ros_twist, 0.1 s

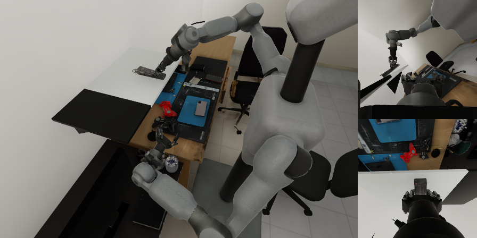R 635 -180 391, 65 1 -76, 0 100 1, 48. L 441 54 256, -10 -100 1, -76 7 -65, 89. Camera 229 561 963, 22 -61 -76, -94 -33 0

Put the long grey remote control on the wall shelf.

right_twist: {linear: {x: 0.000, y: 0.000, z: 0.000}, angular: {x: 0.01, y: 0.01, z: -0.02}}
right_gripper: {position: 0.006}
left_twist: {linear: {x: 0.000, y: 0.000, z: 0.000}, angular: {x: 0.00, y: 0.00, z: 0.00}}
left_gripper: {position: 0.089}
